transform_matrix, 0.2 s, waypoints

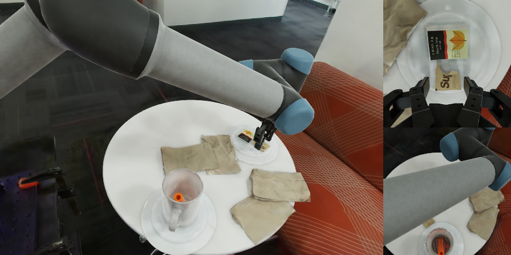R 813 -13 44, -1 0 -100, 94 34 -1, 54. Camera 329 -390 577, 36 65 -67, 90 -42 8
matrix: -0.338 0.941 -0.012 0.813 0.941 0.338 0.003 -0.013 0.007 -0.010 -1.000 0.044; gripper: 0.054

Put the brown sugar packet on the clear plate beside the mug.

matrix: -0.338 0.941 -0.006 0.815 0.941 0.338 0.002 -0.013 0.004 -0.005 -1.000 0.065
